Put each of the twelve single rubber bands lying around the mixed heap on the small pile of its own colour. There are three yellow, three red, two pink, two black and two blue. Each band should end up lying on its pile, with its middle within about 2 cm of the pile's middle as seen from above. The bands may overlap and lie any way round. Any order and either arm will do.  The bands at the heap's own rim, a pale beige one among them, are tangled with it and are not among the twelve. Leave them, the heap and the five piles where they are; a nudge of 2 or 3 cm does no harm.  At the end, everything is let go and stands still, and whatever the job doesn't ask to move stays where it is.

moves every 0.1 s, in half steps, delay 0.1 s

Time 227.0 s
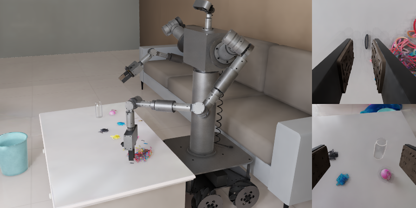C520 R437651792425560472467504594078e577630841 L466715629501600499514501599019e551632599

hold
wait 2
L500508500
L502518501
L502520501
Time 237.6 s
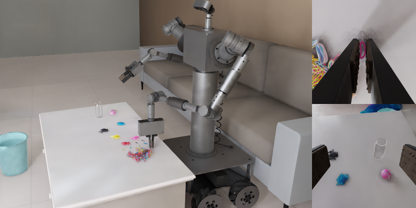C520 R437651792425560472467504594078e577630841 L492720674500600500597499526006e561641615

L500474500
L498474499
L498486499
L498496499
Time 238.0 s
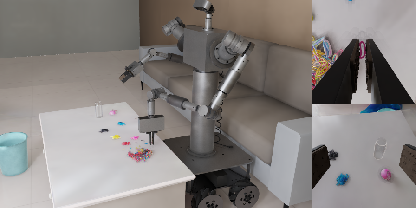C520 R437651792425560472467504594078e577630841 L492716674501600501597499525006e560641615

hold
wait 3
L488502517501500503500e488496510
L455506558505502504500e460486534
L420506603510504508500e431470562
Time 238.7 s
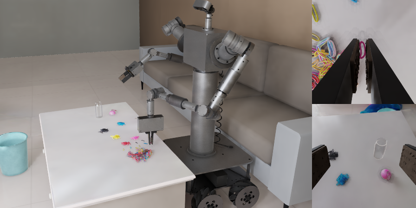C520 R437651792425560472467504594078e577630841 L490716676500600501596500526006e558639617

L400500634514504514500e417458581
L402494635512504515500e422450585
L419490613510504514500e438452577
L447488575507502511500e463468550
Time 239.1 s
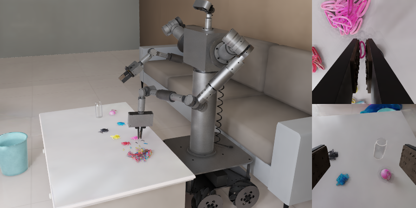C520 R437651792425560472467504594078e577630841 L471717701491599509597506524006e544632630

L479492529e484486522
L495498507
hold
hold
